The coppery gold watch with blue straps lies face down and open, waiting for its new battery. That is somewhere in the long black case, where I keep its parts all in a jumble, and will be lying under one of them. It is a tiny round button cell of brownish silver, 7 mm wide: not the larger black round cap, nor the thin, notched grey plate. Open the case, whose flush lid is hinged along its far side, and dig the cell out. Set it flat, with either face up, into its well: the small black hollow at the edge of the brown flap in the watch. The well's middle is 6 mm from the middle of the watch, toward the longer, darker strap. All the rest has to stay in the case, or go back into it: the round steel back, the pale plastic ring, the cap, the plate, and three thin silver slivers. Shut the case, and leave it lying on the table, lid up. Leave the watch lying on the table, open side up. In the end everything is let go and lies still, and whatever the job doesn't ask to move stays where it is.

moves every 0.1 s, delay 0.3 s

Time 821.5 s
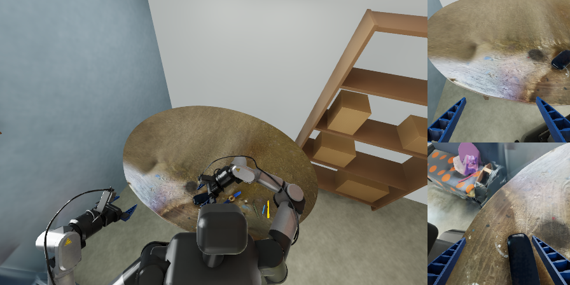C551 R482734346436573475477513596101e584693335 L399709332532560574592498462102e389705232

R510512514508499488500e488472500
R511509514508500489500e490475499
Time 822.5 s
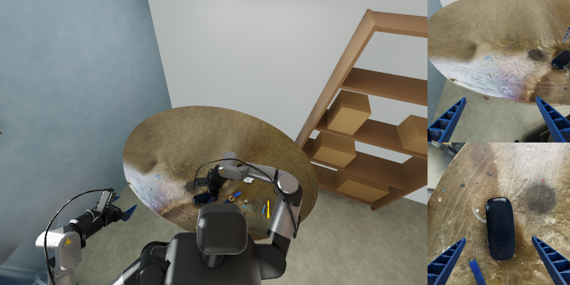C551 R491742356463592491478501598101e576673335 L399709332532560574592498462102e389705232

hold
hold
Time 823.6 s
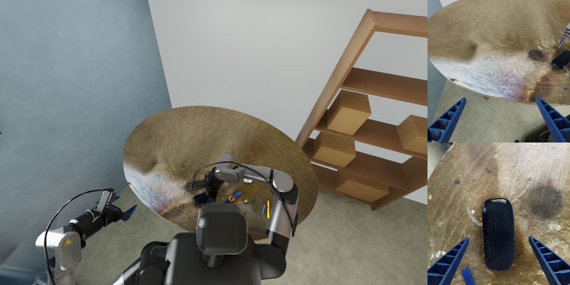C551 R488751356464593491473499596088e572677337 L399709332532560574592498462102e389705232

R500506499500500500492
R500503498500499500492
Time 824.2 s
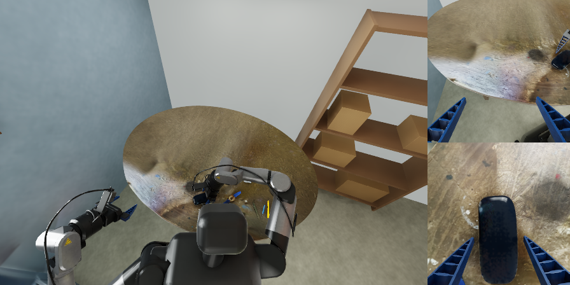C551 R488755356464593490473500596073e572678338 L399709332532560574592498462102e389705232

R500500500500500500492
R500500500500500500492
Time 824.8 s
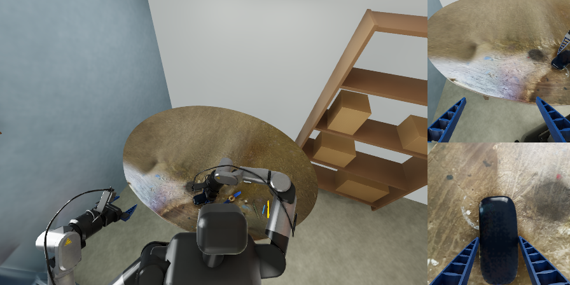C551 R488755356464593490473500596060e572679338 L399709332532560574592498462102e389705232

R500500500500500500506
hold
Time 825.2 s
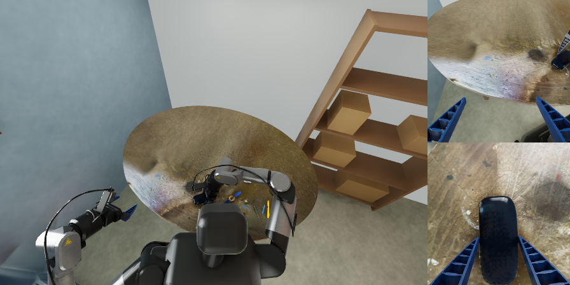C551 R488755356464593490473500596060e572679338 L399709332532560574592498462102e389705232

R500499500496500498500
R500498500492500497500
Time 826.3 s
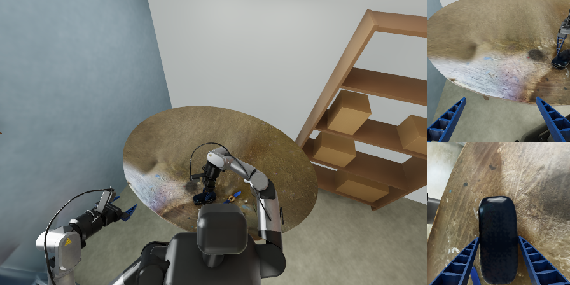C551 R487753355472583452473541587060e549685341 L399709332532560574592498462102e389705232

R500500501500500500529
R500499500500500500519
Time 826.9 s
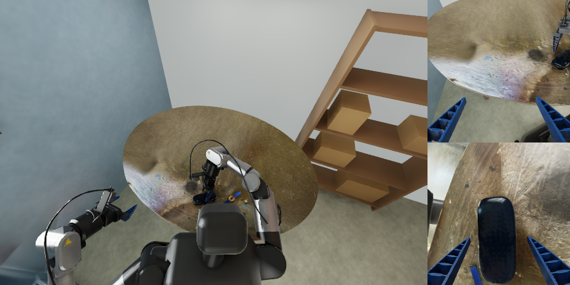C551 R488753357474585453475541588087e546683340 L399709332532560574592498462102e389705232

R501500499507500502500
R501501498514500504500
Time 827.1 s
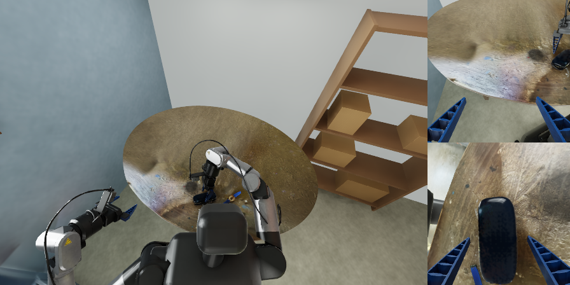C551 R487753357474585453475541588087e547682340 L399709332532560574592498462102e389705232

R503500496520499506500
R503499497525499508500
R504497496527498508500
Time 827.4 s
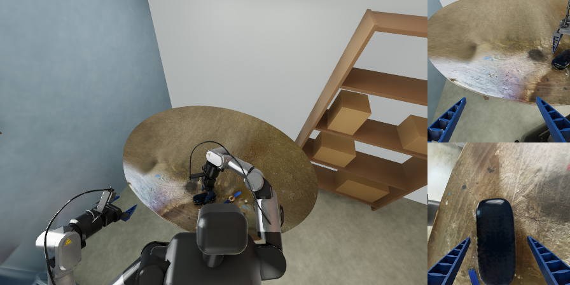C551 R487753357470589466475527593087e555676339 L399709332532560574592498462102e389705232

R503497495527498508500
R502496496523498507500e528485487
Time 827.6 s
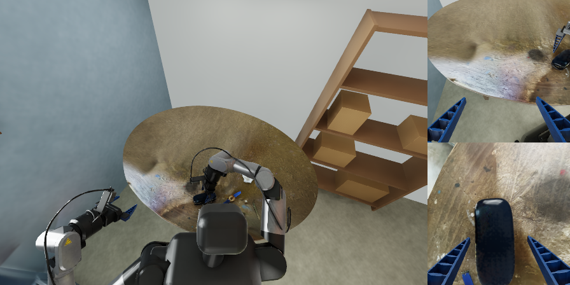C551 R487753357465592484475507596087e564669336 L399709332532560574592498462102e389705232

R502496498521498505500e522492490
R498496502515499505500
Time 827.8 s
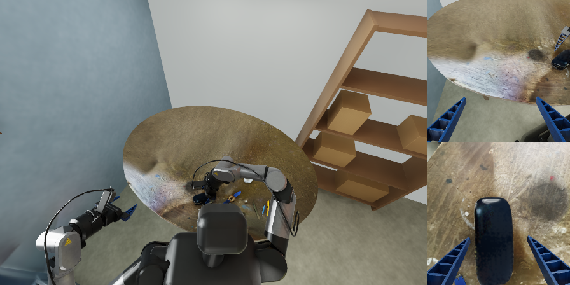C551 R487753357460592502474487596087e571664332 L399709332532560574592498462102e389705232

R498497503510498503500
R498496510505499501500
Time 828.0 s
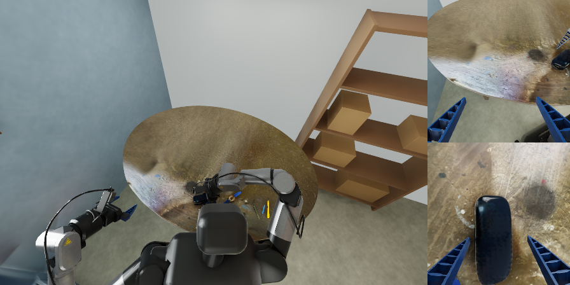C551 R487752358457589515475473593087e574662330 L399709332532560574592498462102e389705232

R497496510e506515507
R496491512e508519508
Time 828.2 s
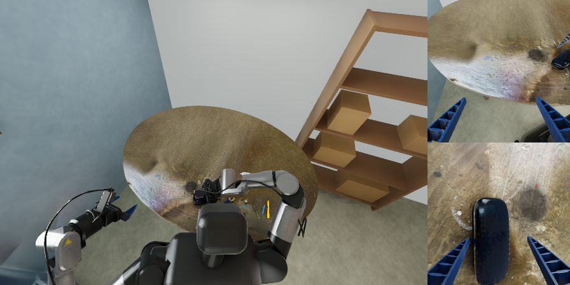C551 R487751359456587519474467591087e575661330 L399709332532560574592498462102e389705232

R496488510
R496484512
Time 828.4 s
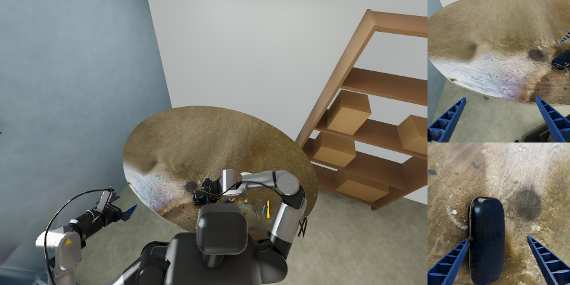C551 R486750361456588520474466590088e576664331 L399709332532560574592498462102e389705232

R496484514
R495487517498501500500e497511506
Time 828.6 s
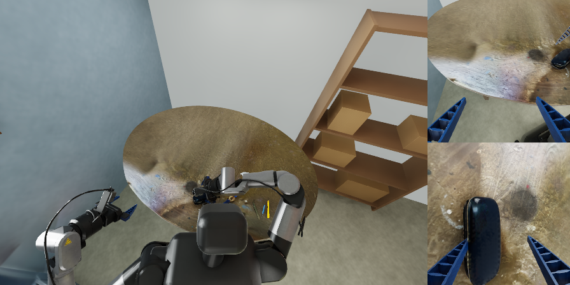C551 R486747363456588519474467591088e576665331 L399709332532560574592498462102e389705232

R494489517495500499500e492516510
R493494518492500498500
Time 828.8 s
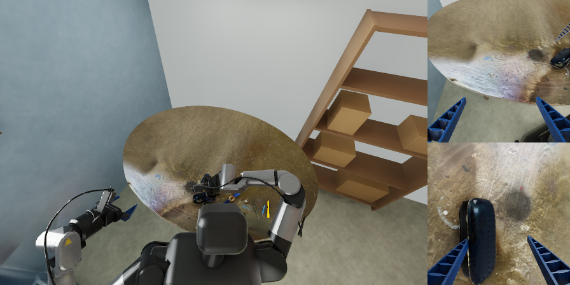C551 R485744366456588519474467591088e576666332 L399709332532560574592498462102e389705232

R492497520491501498500
R492501519493501498500
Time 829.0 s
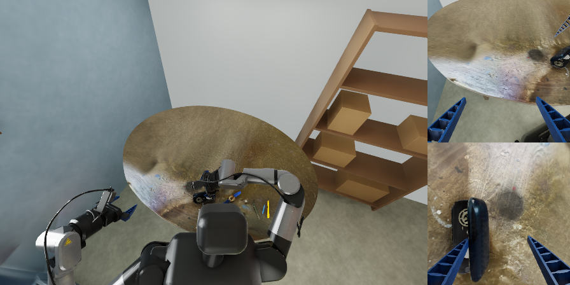C551 R485742369457589515473471592088e574668334 L399709332532560574592498462102e389705232

R493503517495501499500
R494504513496500499500
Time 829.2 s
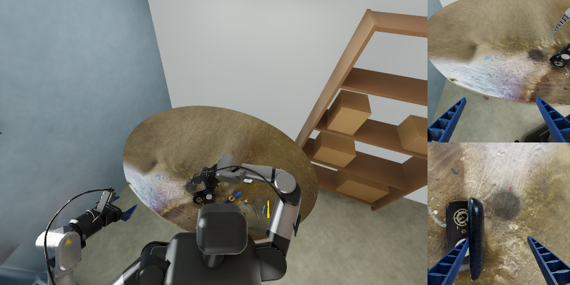C551 R483742373459590510473477594088e570671336 L399709332532560574592498462102e389705232

R496505512497500499500
R497505508497500499500
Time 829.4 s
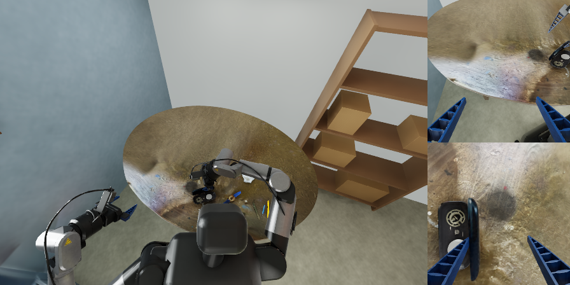C551 R482742376459591508473480594088e567672337 L399709332532560574592498462102e389705232

R498504505
R499496498497500499500
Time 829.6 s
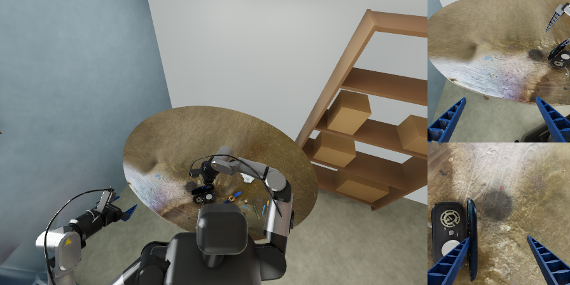C551 R482743378460591506473482595088e564673338 L399709332532560574592498462102e389705232

R501489492495500499500
R503485484497489496495
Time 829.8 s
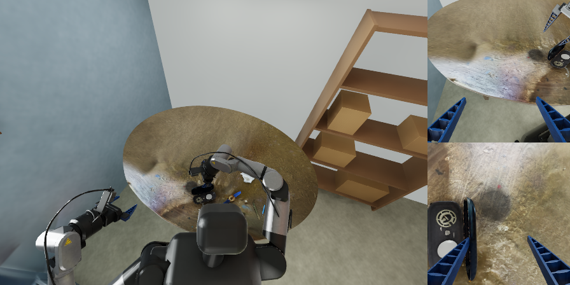C551 R481744380460592505473484595088e562674339 L399709332532560574592498462102e389705232

R506486478499478493495
R506493472503465491492
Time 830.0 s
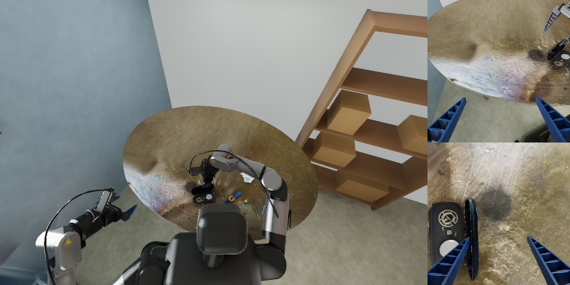C551 R482741377462593500470488595087e561674339 L399709332532560574592498462102e389705232

R507500470506456490492
R507504468507454489492
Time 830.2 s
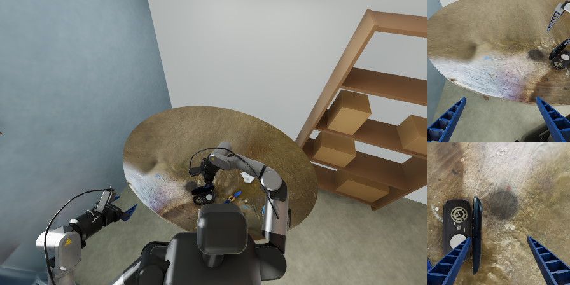C551 R484739373466594494458491590084e559673338 L399709332532560574592498462102e389705232

R507505468507454488492
R505511475507454490492e482489495
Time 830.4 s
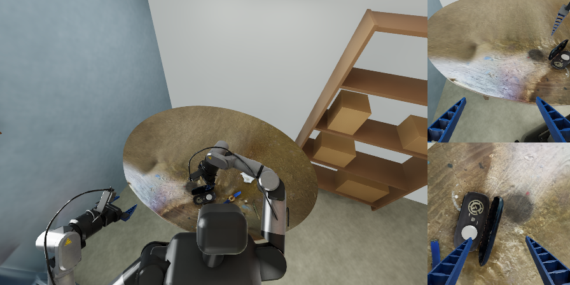C551 R486739365479597488425492565077e555672338 L399709332532560574592498462102e389705232

R503516482506455493492e485491495
R503520493505461496492
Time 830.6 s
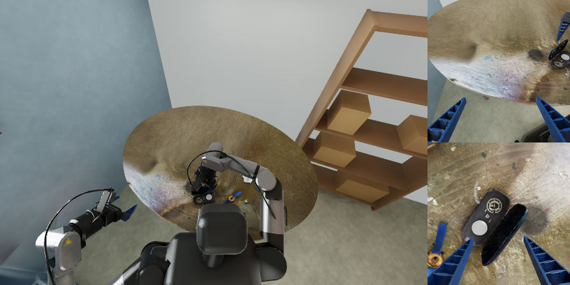C551 R487740361489599488410495544073e552671338 L399709332532560574592498462102e389705232

R500523500503466499492
R500519501501477500492
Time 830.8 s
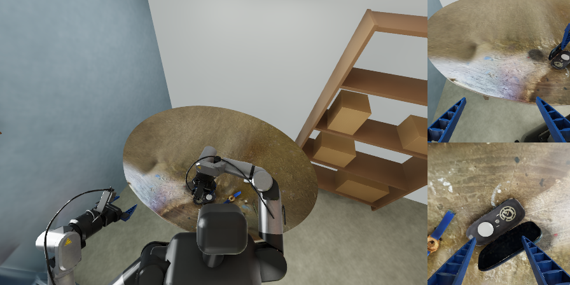C551 R488744357499600491400499504066e549670337 L399709332532560574592498462102e389705232

R500513499501486500492e496499499
R499506500501493500492e496495498
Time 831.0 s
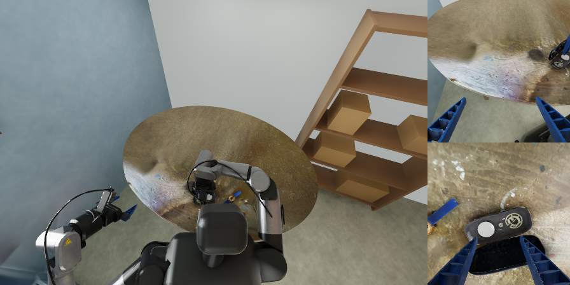C551 R488748357501600493402500482061e548671338 L399709332532560574592498462102e389705232

R501502501501498499492
R500501500500500499492
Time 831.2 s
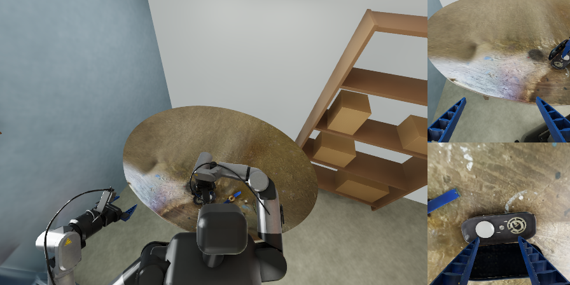C551 R487750357501600493403499475057e548671338 L399709332532560574592498462102e389705232

R500500500500500500492
R500500500500500500492
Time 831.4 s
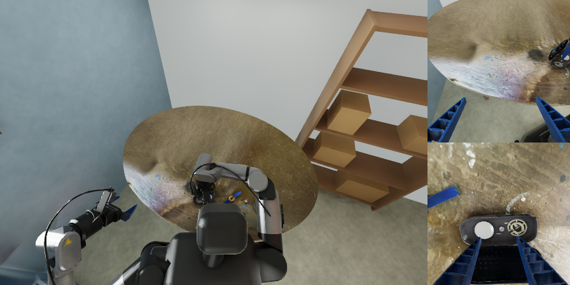C551 R488751357502600493404500473050e547671337 L399709332532560574592498462102e389705232

R500500500500500500494
hold
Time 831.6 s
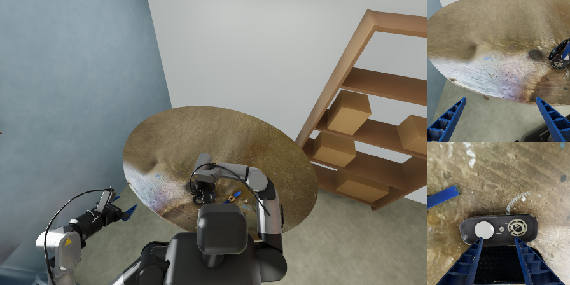C551 R488751357502600493404500473046e547671337 L399709332532560574592498462102e389705232

hold
hold
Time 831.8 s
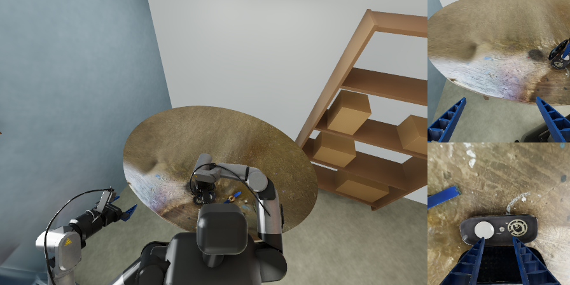C551 R488751357502600493404500473041e547671337 L399709332532560574592498462102e389705232

R499503499500513500495
R498506498500527500495
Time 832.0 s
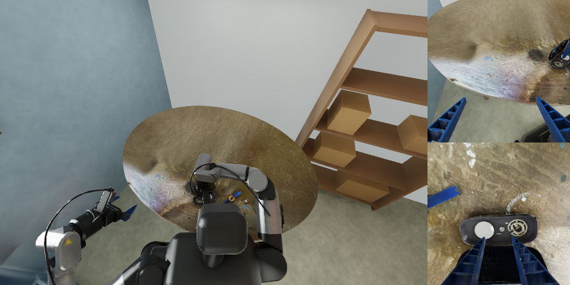C551 R488751357502600493404500473041e547671337 L399709332532560574592498462102e389705232

R499509497500538500492
R499510497500546500492
R500508498500535500492
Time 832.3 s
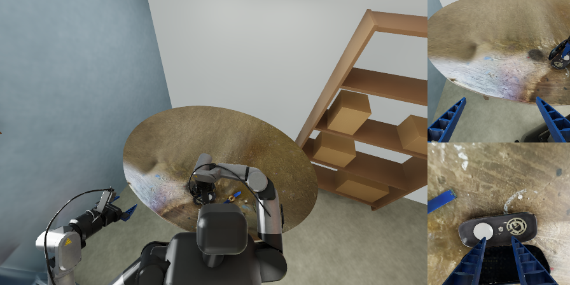C551 R487752356500600493400500502036e547670337 L399709332532560574592498462102e389705232

R500505499500522500492
R500502500500511500492
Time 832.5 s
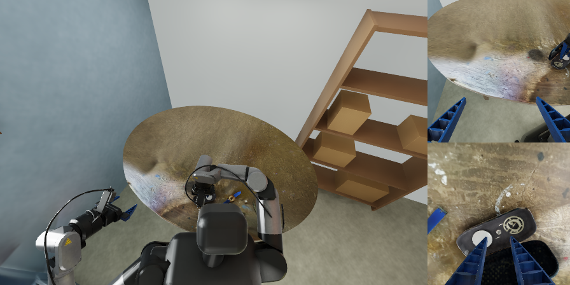C551 R486754356497600493406500533030e548670337 L399709332532560574592498462102e389705232

R501501500500502499492
R501500500500500500492
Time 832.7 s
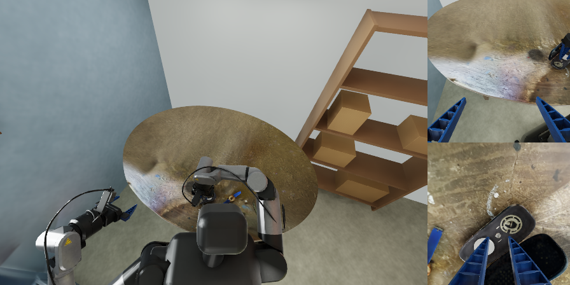C551 R486755356497600494411500545024e548669337 L399709332532560574592498462102e389705232

R500500500500500500495
hold
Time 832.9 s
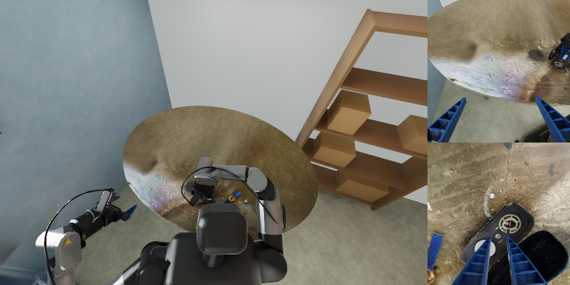C551 R486755356497600494411500546019e548669337 L399709332532560574592498462102e389705232

hold
hold
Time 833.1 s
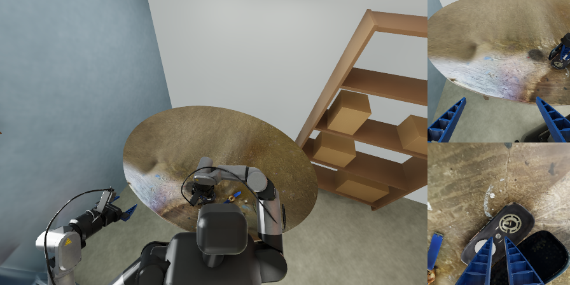C551 R486755356497600494411500546016e548669337 L399709332532560574592498462102e389705232

R501504499
R501507499
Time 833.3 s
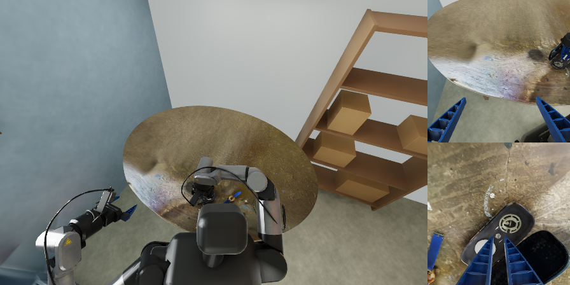C551 R486755356497600494411500546016e548669337 L399709332532560574592498462102e389705232

R501509499
R501509500
R500508499
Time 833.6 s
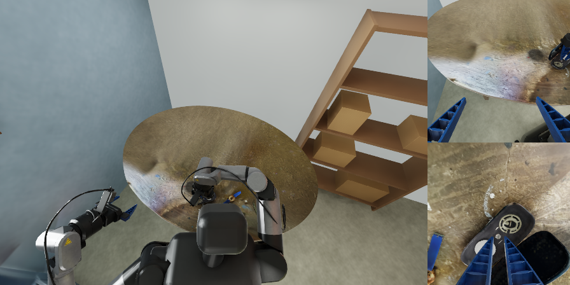C551 R486757356497600494411500546016e548669337 L399709332532560574592498462102e389705232

R500507499
R500504499e501507503
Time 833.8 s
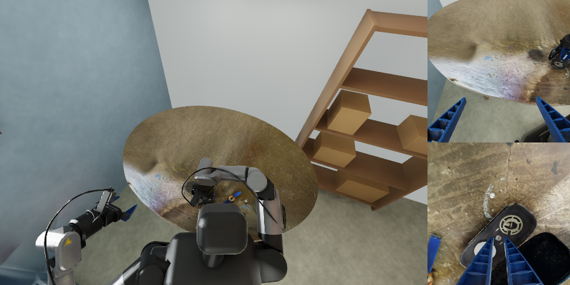C551 R486758356497600494411500546016e548670337 L399709332532560574592498462102e389705232

R501502499e502506503
R500501498499500500495
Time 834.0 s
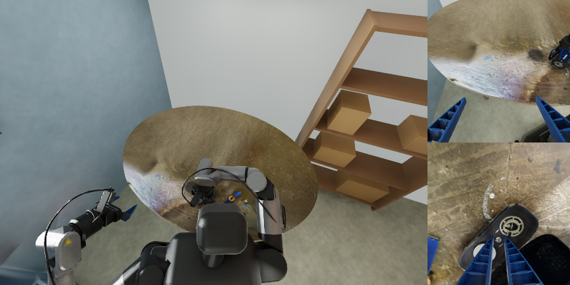C551 R486759356497600494411500546016e548671338 L399709332532560574592498462102e389705232

R500501500500500500495
R500501500500500500495
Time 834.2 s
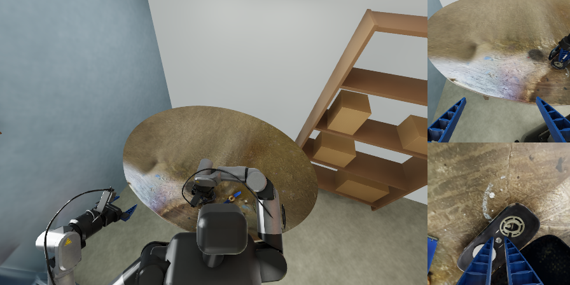C551 R486759356497600494411500546016e548671338 L399709332532560574592498462102e389705232

hold
hold
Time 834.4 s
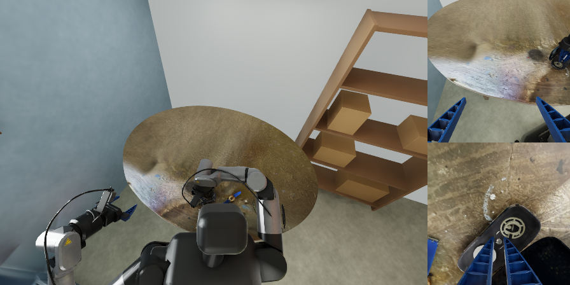C551 R487759355497600494411500546012e548672338 L399709332532560574592498462102e389705232

hold
hold
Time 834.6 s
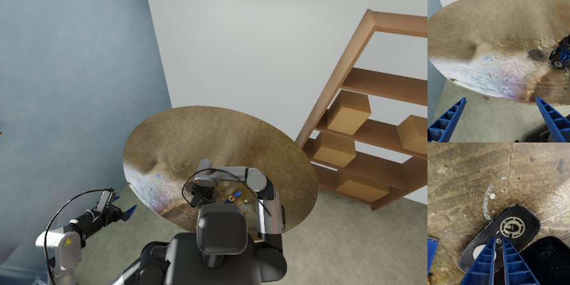C551 R487759356497600494411500546009e548672338 L399709332532560574592498462102e389705232

hold
R500495500
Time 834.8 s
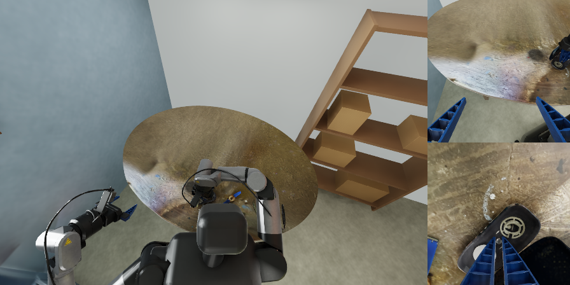C551 R487759355497600494411500546009e548672338 L399709332532560574592498462102e389705232

R500491500
R500488501
R500487502
R500491502
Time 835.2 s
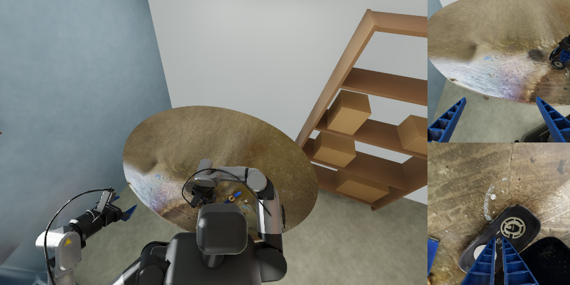C551 R487758355497600493411501546009e548671338 L399709332532560574592498462102e389705232

R499495502
R500498501
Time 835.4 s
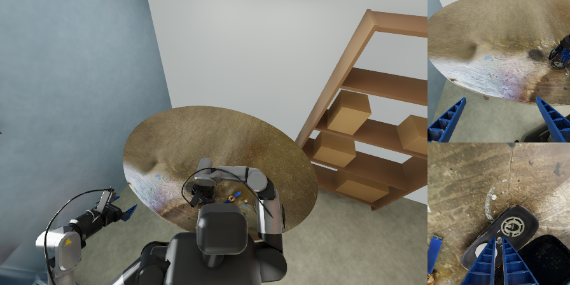C551 R487756355497600494411501546009e548670337 L399709332532560574592498462102e389705232

R500498501
hold
